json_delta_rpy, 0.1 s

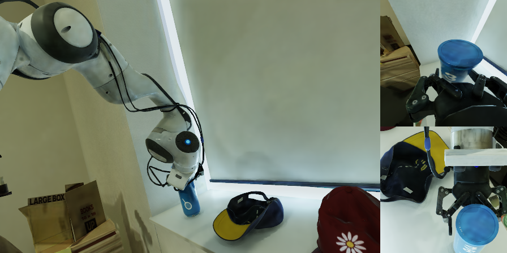R 714 161 138, 56 66 -50, 76 -65 0, 88. Camera 45 -457 344, 79 61 2, 59 -76 -25

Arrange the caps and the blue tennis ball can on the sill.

{"arm": {"position": {"x": -7.2, "y": -9.2, "z": 1.6}}}
